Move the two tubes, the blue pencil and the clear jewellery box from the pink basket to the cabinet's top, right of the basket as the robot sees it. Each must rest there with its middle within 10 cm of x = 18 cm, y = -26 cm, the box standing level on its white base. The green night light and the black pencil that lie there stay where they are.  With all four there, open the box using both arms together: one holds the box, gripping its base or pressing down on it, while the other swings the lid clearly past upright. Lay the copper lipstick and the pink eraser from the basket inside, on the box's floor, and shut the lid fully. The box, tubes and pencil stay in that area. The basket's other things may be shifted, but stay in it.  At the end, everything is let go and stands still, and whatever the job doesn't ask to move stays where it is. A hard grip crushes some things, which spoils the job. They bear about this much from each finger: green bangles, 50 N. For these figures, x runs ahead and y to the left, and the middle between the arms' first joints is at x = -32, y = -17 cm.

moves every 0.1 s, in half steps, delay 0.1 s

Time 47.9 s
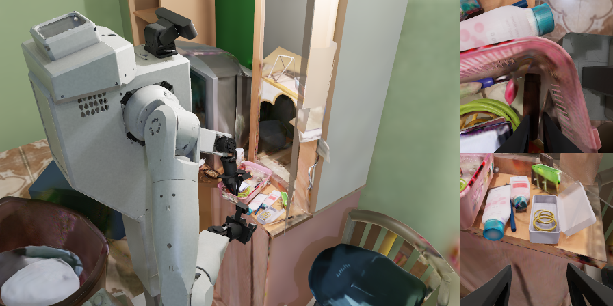C534 R520779543559538571577500437050e467714407 L506780584517592465422491438016e391726627

L507504507500500500515
L508500506500500500496
L505500496500500500491
L506500499500500500495e502508487
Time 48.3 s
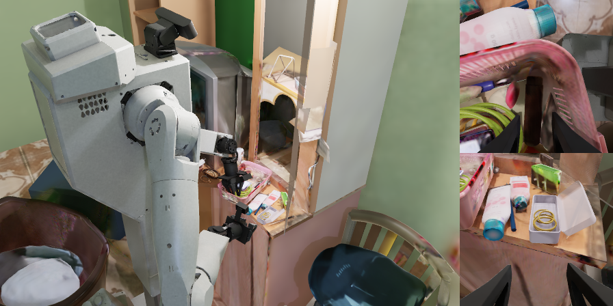C534 R520779543559538571577500437050e467714407 L507781584517592464422490438025e392726627

Le501508488
hold
L495502496
L497502498
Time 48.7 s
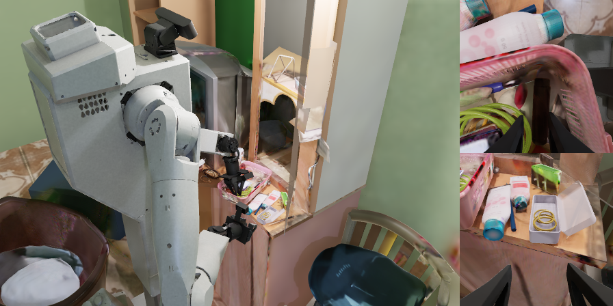C534 R520779543559538571577500437050e467714407 L508780584517592465422491438023e393727625

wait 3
L500504497
L500508493
L501514488
L505516486
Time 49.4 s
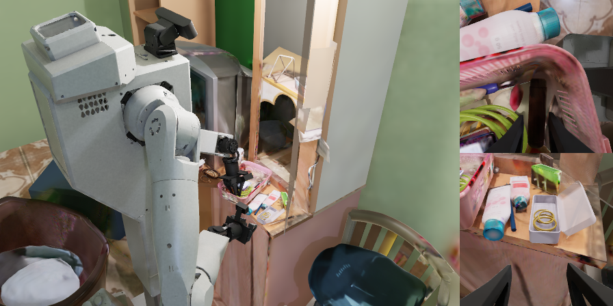C534 R520779543559538571577500437050e467714407 L508781584517592465422490438023e393728625

L505518486e503516472
L501518488e500518470
L497520490
L495516496
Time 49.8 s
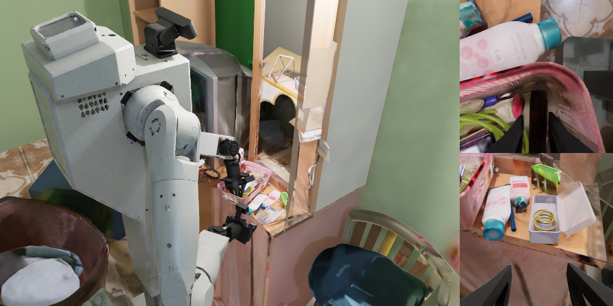C534 R520779543559538571577500437050e467714407 L509782581518592464422491438023e393730621

L495512504502498501487
L496510505502498501487
L498504503502500501493e497510480
L498504503502500501494e498512479
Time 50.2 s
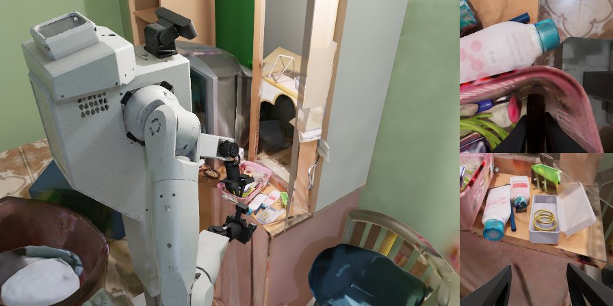C534 R520779543559538571577500437050e467714407 L509783581517592464422490438017e393730620

L500480500502500501494
L503452502
L507416507500512493490
L515388513500524483490e509484531
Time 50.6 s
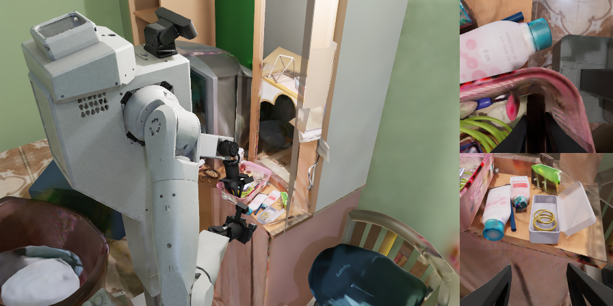C534 R520779543559538571577500437050e467714407 L508780580516592464422489439017e393731620

L515420516502518487504e507490517
L509466511504504495500
hold
hold
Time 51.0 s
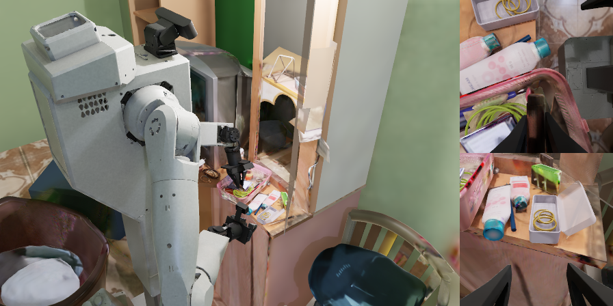C534 R520779543559538571577500437050e467714407 L510767582519591463416496446017e395728624

L500496503
L502494504
L500496503500500500490
L500496500500500500504
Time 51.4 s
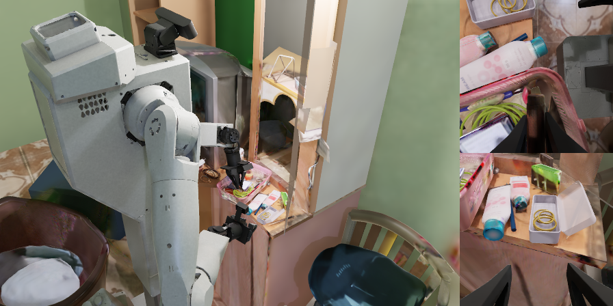C534 R520779543559538571577500437050e467714407 L510767582519591463416495446017e394729623

hold
hold
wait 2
L513498485500522493500
L525496469501542486500
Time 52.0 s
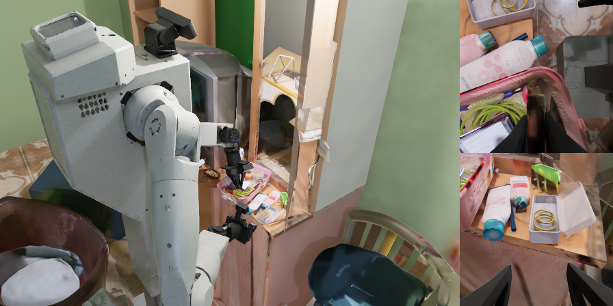C534 R520779543559538571577500437050e467714407 L510767582518591463415496448017e395729623

L534494463501552481500
L542490469502550480500
L542492473504550481500
L540494472503550482500
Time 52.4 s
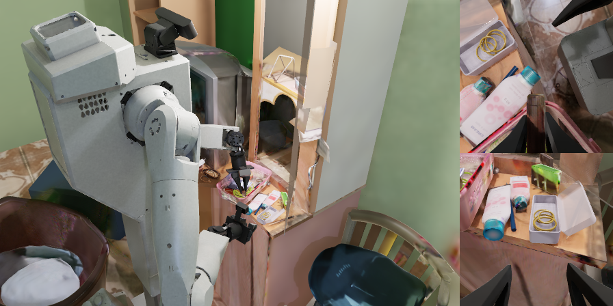C534 R520779543559538571577500437050e467714407 L515767574515589457402507480017e402728625

L540498469503552482500
L541500471503550482500
L544504473503550482500
L544506473501550481500
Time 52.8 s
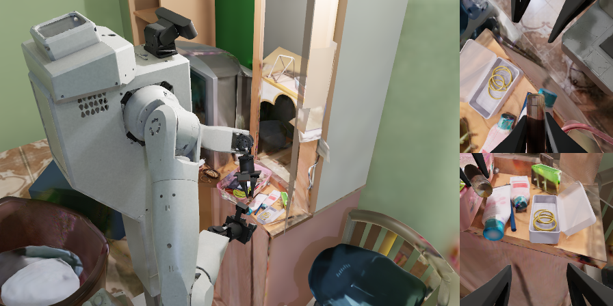C534 R520779543559538571577500437050e467714407 L521768567509588454403519517017e413727625

L548510475501552481500
L548514475503550482500
L552516476503550482500
L552516473501550481500
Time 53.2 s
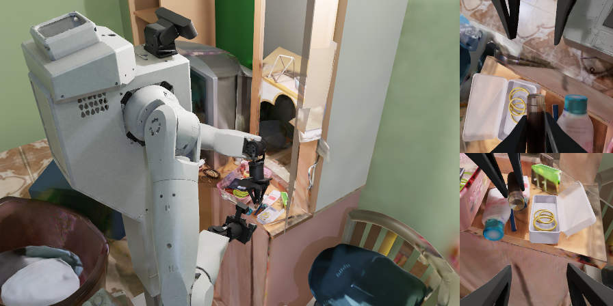C534 R520779543559538571577500437050e467714407 L528771561502588453419529550017e425725624

L540522482501534486500
L526526492500518493500
L511522498500508497500
L505516504501506498500
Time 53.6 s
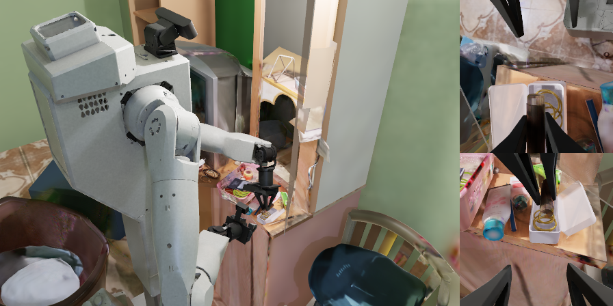C534 R520779543559538571577500437050e467714407 L535775557500588453434535566017e434724621

L503506502
hold
hold
hold
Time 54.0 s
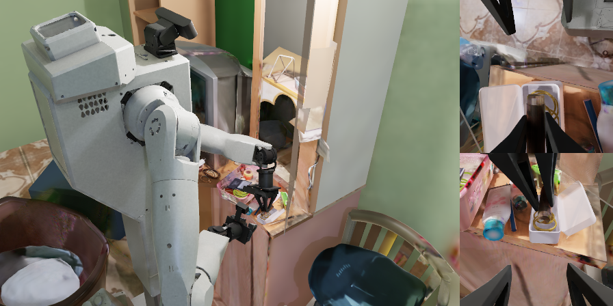C534 R520779543559538571577500437050e467714407 L535777557499589454435535567017e434724621

hold
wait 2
L507510497500494500500
L512522497500490500500
L506524495500492503500
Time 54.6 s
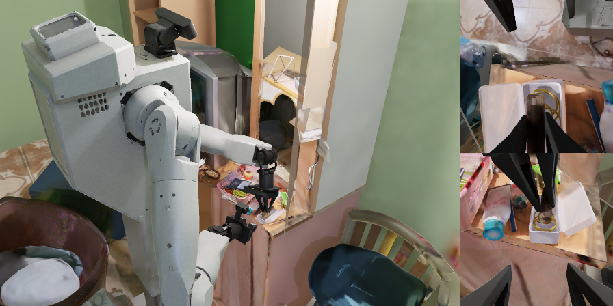C534 R520779543559538571577500437050e467714407 L536778557501589454434535567017e434724621

L499520494
L498512496500500500514
L498506499500500500509
L496500499499500502505
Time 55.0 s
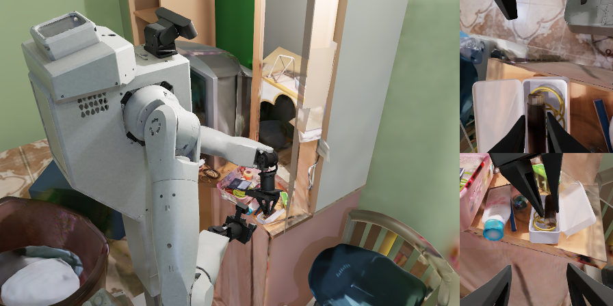C534 R520779543559538571577500437050e467714407 L537781557502589454433535565023e435724619

L496498499
L497492500500500500490
L496486502500500500490
L485464514501484506495
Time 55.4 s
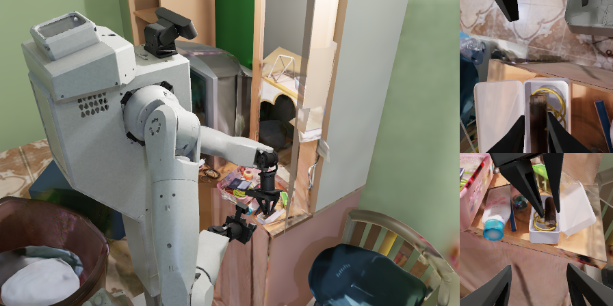C534 R520779543559538571577500437050e467714407 L537780557501589454433535565018e434724620

L472444524500470510500
L461448536502454514500
L447470538503446517500
L441488534501444518500
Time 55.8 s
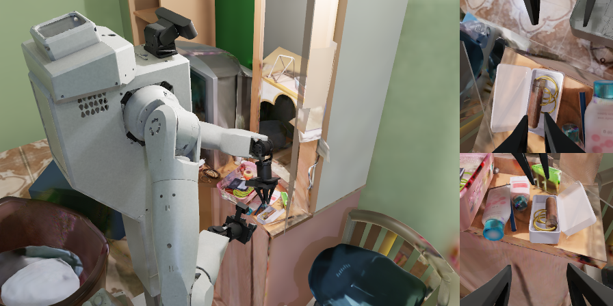C534 R520779543559538571577500437050e467714407 L534769562508589455417531547015e428724623

L439494530502444521500
L447498536502444521500
L455496539501444518500
L456502544501444518506
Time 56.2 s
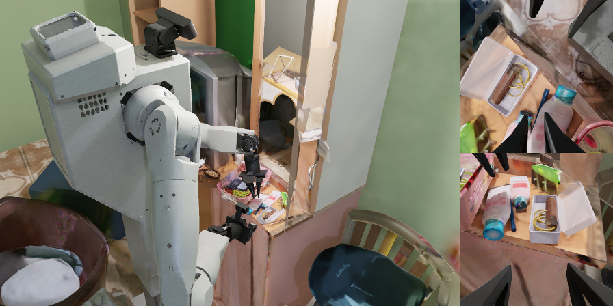C534 R520779543559538571577500437050e467714407 L525766568513591460402519510015e416727624

L454508543500444520506
L452512542500444520506
L455510542501444518500
L463518530501458516500
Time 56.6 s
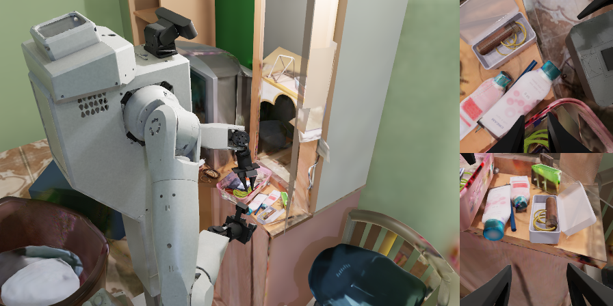C534 R520779543559538571577500437050e467714407 L519766577517593467405507470021e407728624

L470528520502470511500
L482522511500482507500
L486516505499490504500
L490508503
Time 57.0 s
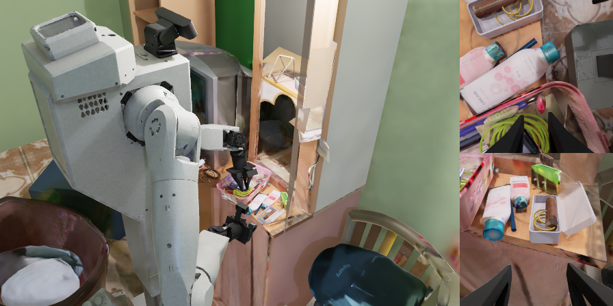C534 R520779543559538571577500437050e467714407 L515770581517594471412502453022e401729622

L495504504e495506489
L495502504e495506489
L494504498
L494502491
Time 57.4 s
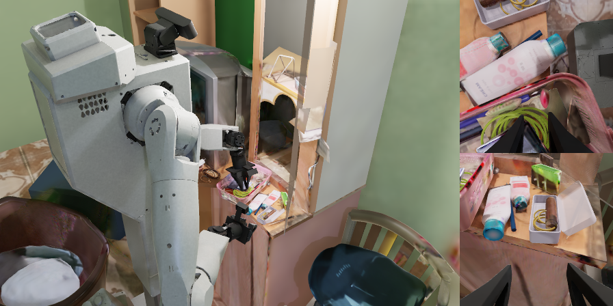C534 R520779543559538571577500437050e467714407 L515770583518595473413502451022e400730622

L495502494
L497502498
hold
hold
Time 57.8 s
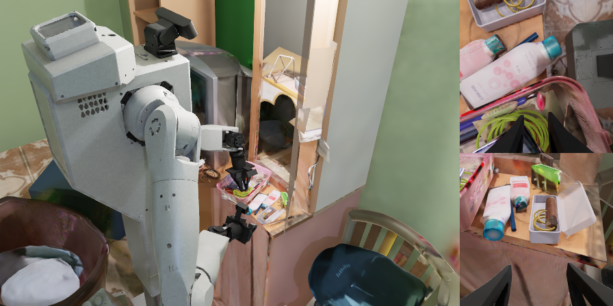C534 R520779543559538571577500437050e467714407 L515770582517594472413502451022e400730621

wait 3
L485512504497486498495
L473524507494474495495
L470550500494482498500
L476570492496496505500e469524448
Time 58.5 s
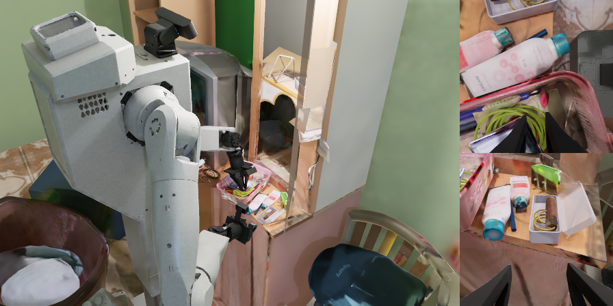C534 R520779543559538571577500437050e467714407 L513773584523593471418502442017e395732617

L494550498e490520456
L505522496
L508502499500500497519
L510502507501500498519
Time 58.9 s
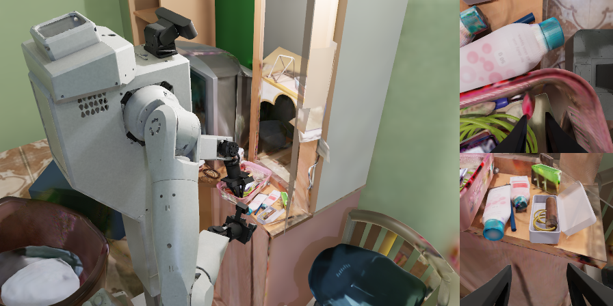C534 R520779543559538571577500437050e467714407 L511781582521593470419500442021e392735610

L510500507
L509500501501500498491e506510475
L511506495501500498490e506514465
L512516487500498500494
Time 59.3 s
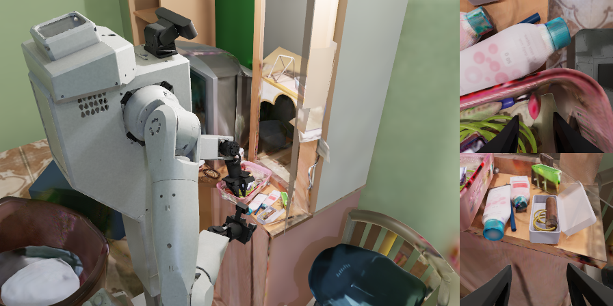C534 R520779543559538571577500437050e467714407 L513781584522593472419501441028e393736609

L504522478
L504518488
L504508498e500508476
L505504504e499508474
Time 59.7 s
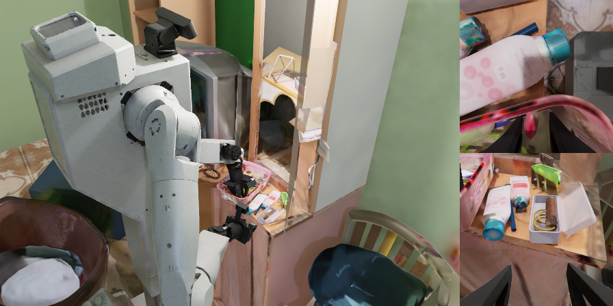C534 R520779543559538571577500437050e467714407 L513784580521593471419500441024e394738604

L501502498500500497483
L498502496500502500483
L497500500500502500493
L500498503500500500495e499504484
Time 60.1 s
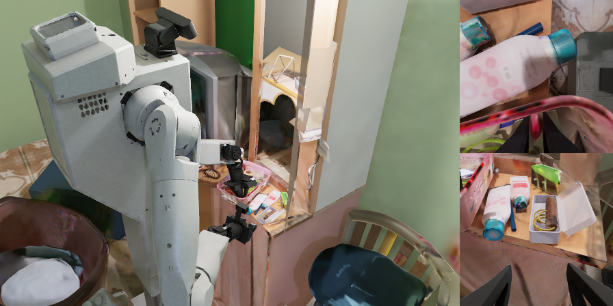C534 R520779543559538571577500437050e467714407 L514784581522593471419501441012e394739601

L499472502500502500495e501504488
L501448498
L504414495500514490490
L505394504502522484490
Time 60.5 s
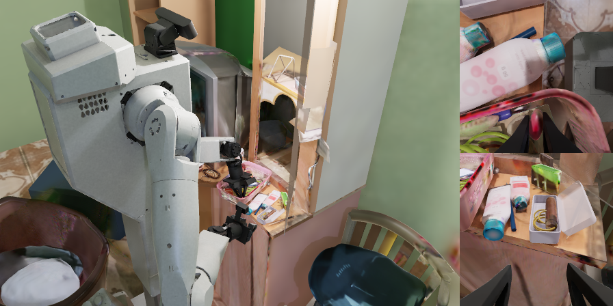C534 R520779543559538571577500437050e467714407 L513779579521593469418500443012e394739600

L503428512504516488490
L505472516504504495490
L501500508
L497504500
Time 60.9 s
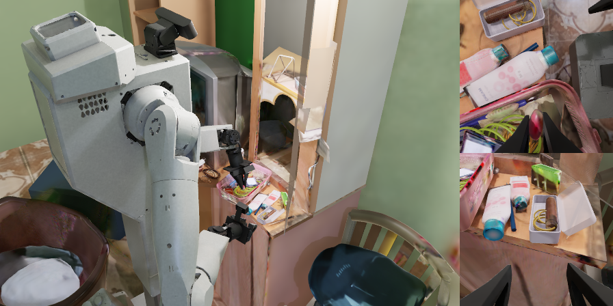C534 R520779543559538571577500437050e467714407 L514767581524592469414506450012e395737606

hold
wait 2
L512498487502522497490
L524496470505544494490
L533494467506552492490
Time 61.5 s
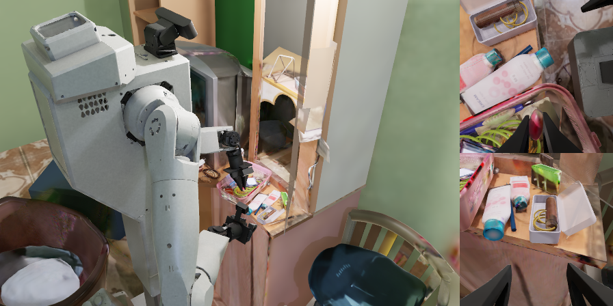C534 R520779543559538571577500437050e467714407 L514768578521592467409507459012e396737607

L543484475505548489490e567478551
L544488477506548492490e570474553
L541492478507552490490
L545496486507550490490
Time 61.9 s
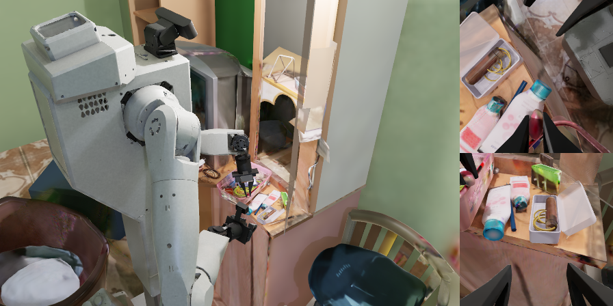C534 R520779543559538571577500437050e467714407 L519768569513592463401512495012e408734613

L545496478506550492490
L548500468506552492490e583470528
L550502469506552492490e586464531
L556506481507552490490e588462525
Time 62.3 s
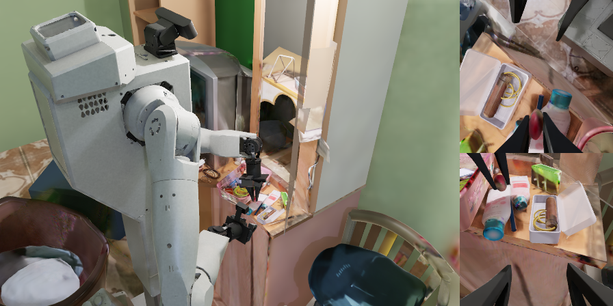C534 R520779543559538571577500437050e467714407 L525770563504593463407516532012e421730617

L563506489508550489490
L550510489504534491490
L528518488501518496490
L511518495500508500490e520486510
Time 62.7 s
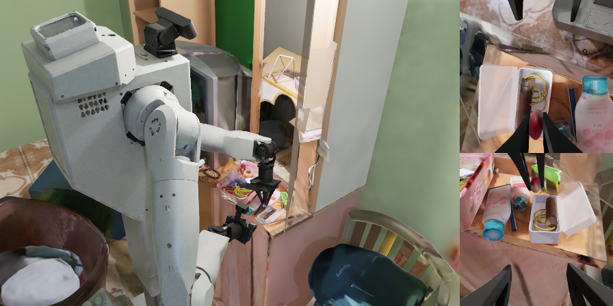C534 R520779543559538571577500437050e467714407 L535772561499594466421520558012e434725619

L502518501e514484518
L507502507
L515490513
L509494509
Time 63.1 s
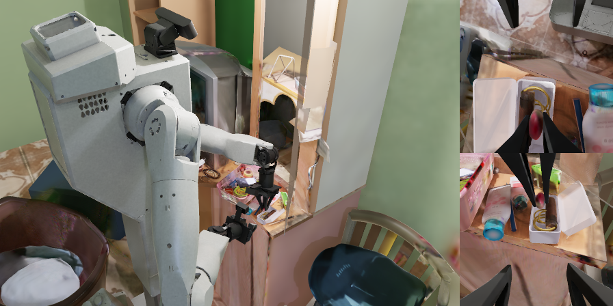C534 R520779543559538571577500437050e467714407 L534775559497594466423519561012e436724620

L502498504
hold
L502500504
hold
L499508504
L498518506
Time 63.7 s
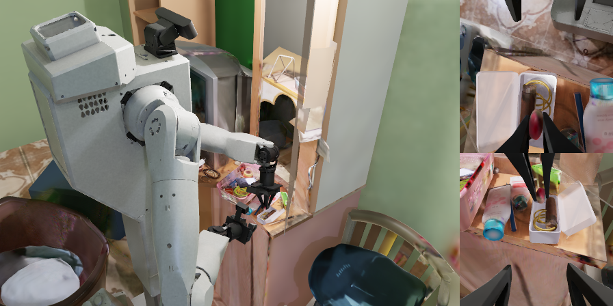C534 R520779543559538571577500437050e467714407 L535775560498594466423520560012e437723620

L496522505
L498520503
L500510500501502498514
L498504499501502498508e503492510
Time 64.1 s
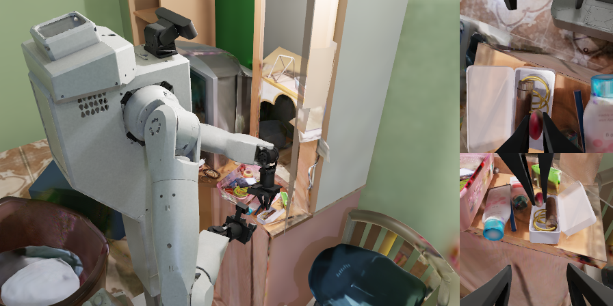C534 R520779543559538571577500437050e467714407 L536778561498594467422520559013e436723621

L496500495500502500506e503492512
L497496500
L505482506498498499491
L504478505498498499491
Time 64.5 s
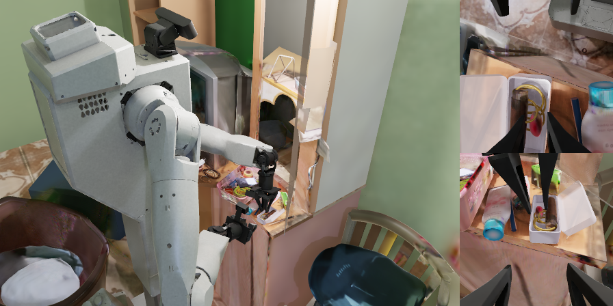C534 R520779543559538571577500437050e467714407 L534779560497594467423519560018e436722622

L485462514497490500495
L468448524498480503500
R515502496501498498490 L441452541495464504500
R530504492501498498490 L418472549494454505500e392496553
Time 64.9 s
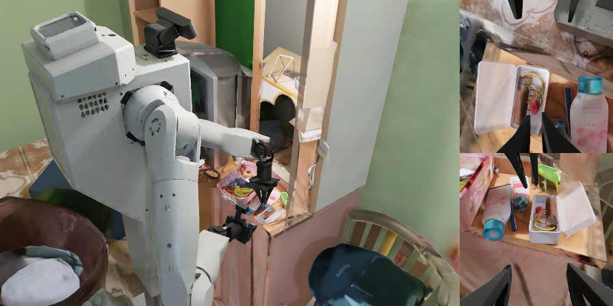C534 R520779544558538572578500437047e468714407 L533769564502594465416521551010e431721626

R544506487501500498485 L398490552491450509500e372496550
R549506486500500497491 L402488557491448509500
R544506490501498498486 L414480564491446506500
R541508491501498498491 L418478562491448506500
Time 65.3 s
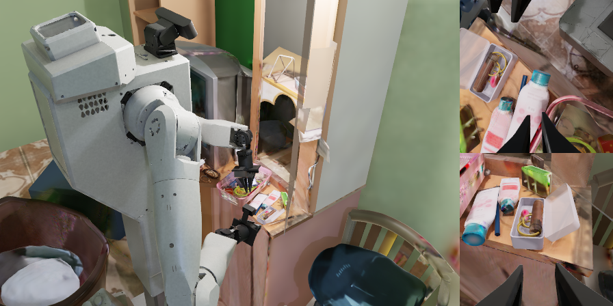C534 R527780542558537573578500438027e471713407 L517764575512592462403520516010e410720634

R545508488501500498485 L417482561490450507500
R544506487500500500491 L416482558491452509500
R540504489500500500492 L436500540495466506500
R537504490 L458518521496482505500
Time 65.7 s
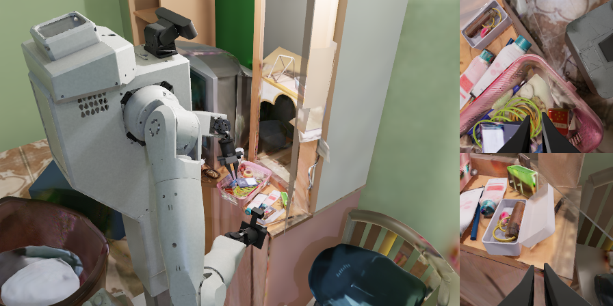C534 R535781540557537573579501438007e474713407 L504759588523590463403516480010e389717638

R526504494500500497495 L479520502496490502500
R517502497 L487510498496494502500
R508500499 L493504500
hold
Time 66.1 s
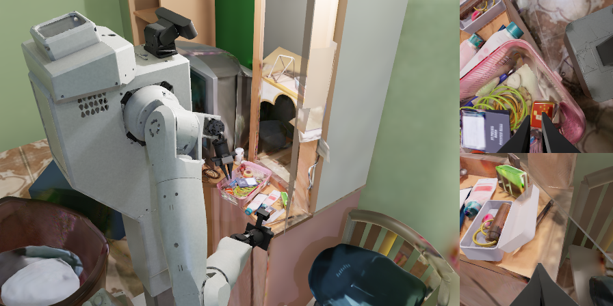C534 R539782539557537573579500438000e477713407 L500761589524590462405514473010e382716638

hold
hold
hold
hold
hold
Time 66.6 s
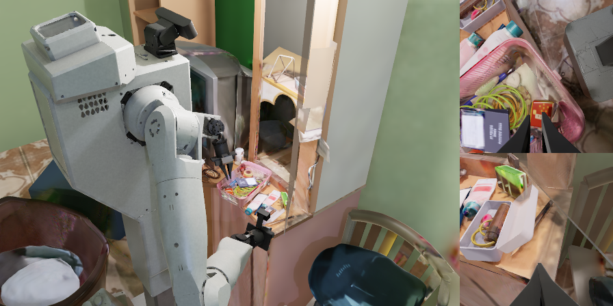C534 R539782539558537573579500438000e477713407 L500762589524589462405514473010e382716638

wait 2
R511500513
R521500525
R522488531
R510478530502502501500
R495470521
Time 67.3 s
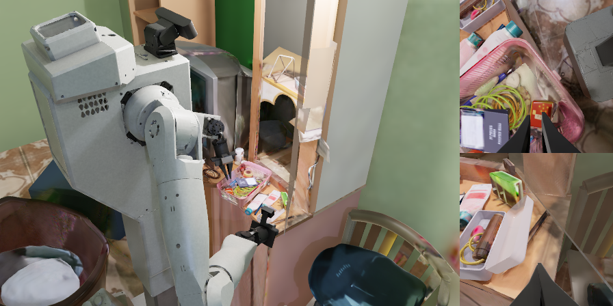C534 R544780542558536573579499438000e479715409 L500762589524589462405514473010e382716638

R485468517
R481470513
R479474515
R478480516
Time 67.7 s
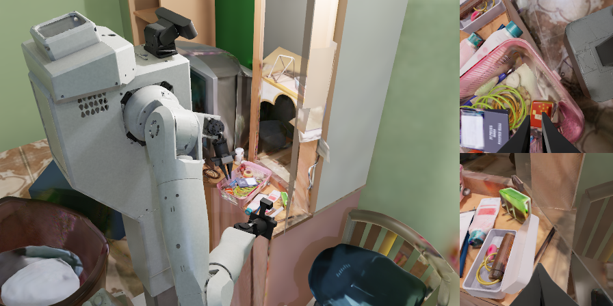C534 R542774546558535573578500438000e478715410 L500762589524589462405514473010e382716638

R477484518
R473490520
R472494522
R472500522e477518515
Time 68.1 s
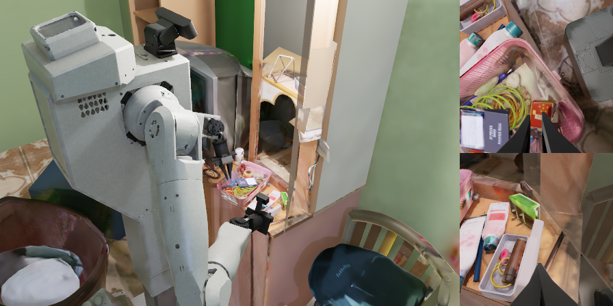C534 R538772549558536573578500438000e477716411 L500762589524589462405514473010e382716638

R474504523e474520518
R474510526
R472516524
R480518518
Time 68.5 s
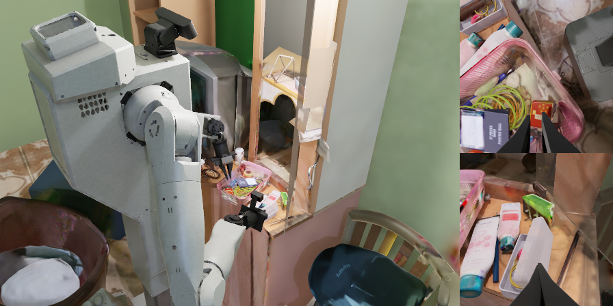C534 R533772553558536574579500438000e473719413 L500762589524589462405514473010e382716638

R491516509
R496516502
R497514500
R494510501
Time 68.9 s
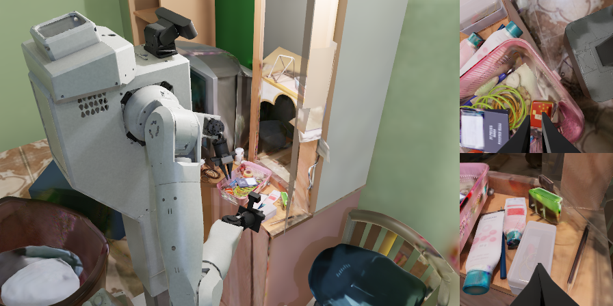C534 R532775555558536573579500438000e472721415 L500762589524589462405514473010e382716638

R494506501
R493488493
R491470486
R477462466
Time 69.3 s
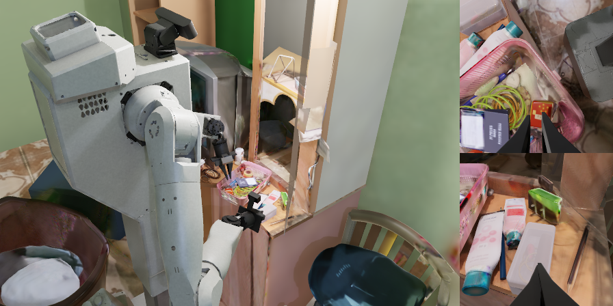C534 R531774555558536573578500438000e472720414 L500762589524589462405514473010e382716638

R469470443
R463482436
R462486440
R474488461e485466467
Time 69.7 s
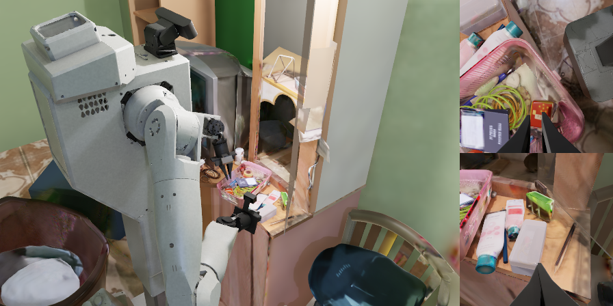C534 R527768545558536573578500438000e471713406 L500762589524589462405514473010e382716638

R487492481e487484483
R495498494
R497496500
R499496502
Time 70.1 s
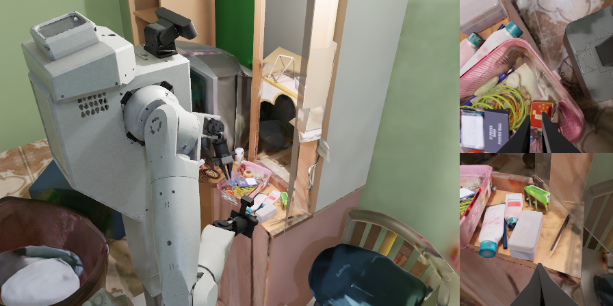C534 R524768540558537573578500438000e470708402 L500762589524589462405514473010e382716638

R499496502
R499496502
R499496502
hold
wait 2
